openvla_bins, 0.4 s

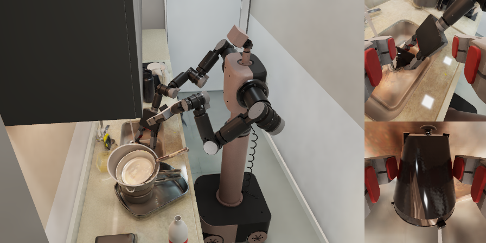R -256 185 2074, -29 94 19, 78 35 -52, 89. L -139 -28 1831, -38 12 92, 77 -50 39, 104. Camera 1190, 0 -83 -56

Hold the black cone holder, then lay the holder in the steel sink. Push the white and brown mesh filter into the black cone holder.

128 130 129 128 128 128 92 128 128 128 128 128 128 255
